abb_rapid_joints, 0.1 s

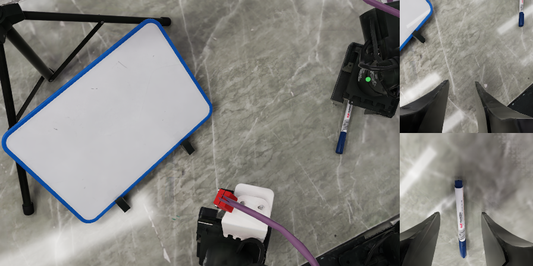R joints -13 89 45 -31 10 30, 264 -379 24, 23 -23 -95, -70 -71 0, 54. L joints -76 87 54 -4 -31 -25, 165 -73 146, 65 -55 -52, -61 -79 7, 37. Camera 143 -4 755, 25 -12 -96, -44 -90 0
T_ROB_R: MoveAbsJ [-13.5,89.3,45.0,-31.0,9.7,30.4], vmax, fine, tool0;
T_ROB_R: g_MoveTo 53.5;
T_ROB_L: MoveAbsJ [-76.3,86.9,54.1,-4.0,-30.8,-25.5], vmax, fine, tool0;
T_ROB_L: g_MoveTo 36.9;

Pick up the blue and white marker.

T_ROB_R: MoveAbsJ [-13.6,90.2,44.3,-29.3,9.2,29.3], vmax, fine, tool0;
T_ROB_R: g_MoveTo 52.4;
T_ROB_L: g_MoveTo 36.2;
